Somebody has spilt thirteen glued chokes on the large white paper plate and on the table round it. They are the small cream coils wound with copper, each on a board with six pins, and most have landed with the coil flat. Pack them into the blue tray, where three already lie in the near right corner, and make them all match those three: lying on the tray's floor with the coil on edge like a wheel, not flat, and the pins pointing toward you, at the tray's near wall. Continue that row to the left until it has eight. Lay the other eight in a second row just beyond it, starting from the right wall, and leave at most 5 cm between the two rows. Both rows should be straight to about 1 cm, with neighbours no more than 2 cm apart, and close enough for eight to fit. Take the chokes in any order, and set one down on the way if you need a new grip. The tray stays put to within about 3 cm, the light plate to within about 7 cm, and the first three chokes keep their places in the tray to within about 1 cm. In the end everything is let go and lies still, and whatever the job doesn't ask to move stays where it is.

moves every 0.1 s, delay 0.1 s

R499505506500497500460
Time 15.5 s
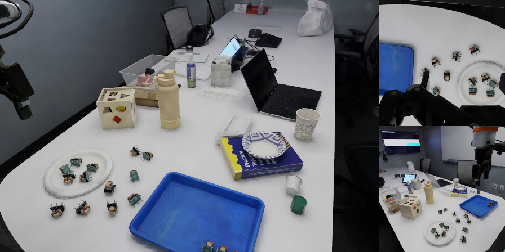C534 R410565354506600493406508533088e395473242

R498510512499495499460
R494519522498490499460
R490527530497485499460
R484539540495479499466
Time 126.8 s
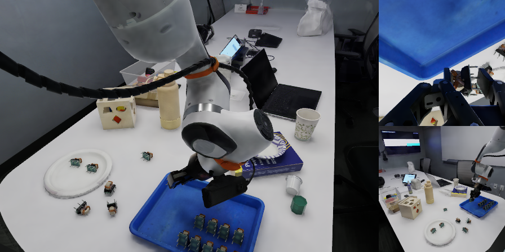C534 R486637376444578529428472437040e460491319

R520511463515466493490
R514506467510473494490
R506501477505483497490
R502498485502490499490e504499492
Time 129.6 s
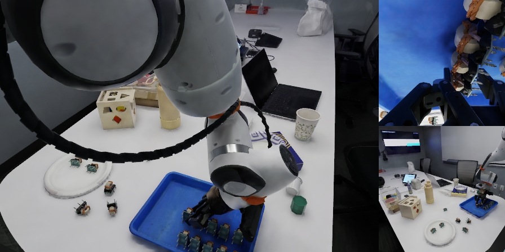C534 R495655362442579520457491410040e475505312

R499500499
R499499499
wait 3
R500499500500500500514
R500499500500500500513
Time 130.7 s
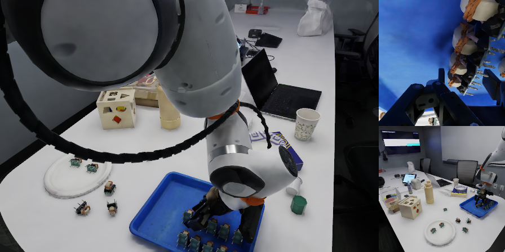C534 R495655362442579520457491410053e475504312

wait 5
R499489499499499501500
R498480497
R499468499
R498458500498499502500
R492454505
R485453509
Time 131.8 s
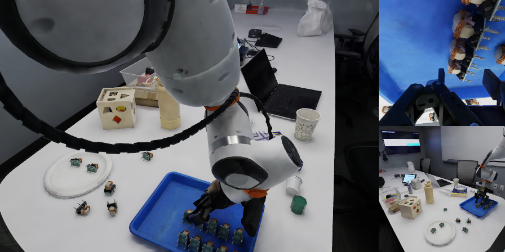C534 R496648362442580519457490410053e472500311

R472461517499499501507e477469497
R462469523499499499507e475471501
R447475530499499499505
R439479534498498499500
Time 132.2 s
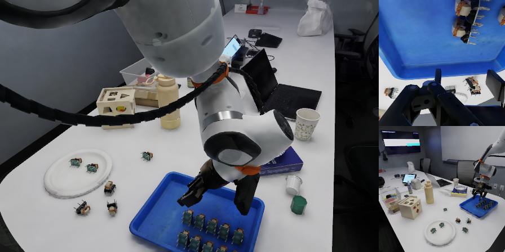C534 R488636370442579518458490410061e466492311

R432484540
R430486544498498500500
R429491547498498500500
R429495548498499501500
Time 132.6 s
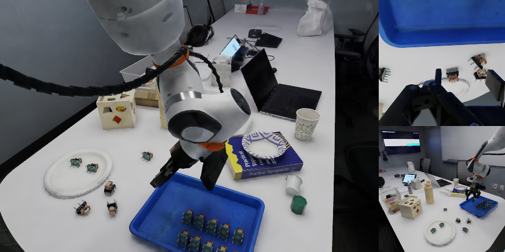C534 R467632382441580514462487408060e459487316

R429504552499499501500
R430511554499499502500
R430517557499499503500
R429522561499499503500
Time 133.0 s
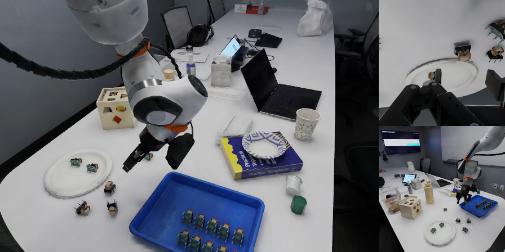C534 R447632395440580510465486407060e453487322

R431526562499500504500
R432529562499500504500
R440529555499500504500
R447528549499500504500
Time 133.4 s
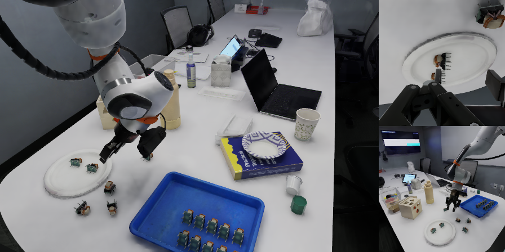C534 R422637411439579506469483406060e449493334

R457522535499500503500
R464515523499499503500
R478510515
R489507512
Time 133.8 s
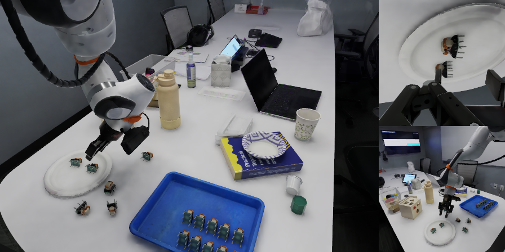C534 R410641417437578503472481406060e447498340

R498507511
R500507510
R500507508
R499506505
